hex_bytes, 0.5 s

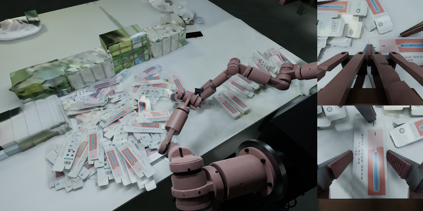R 201 953 816, -53 85 5, 6 -3 100, 73. L 113 942 820, 3 82 58, 100 1 -7, 0. Camera 962, 0 77 64, 100 0 0

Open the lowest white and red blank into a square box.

7FD7EF7D072A7F97653C27F57FE7FE800800800FFF
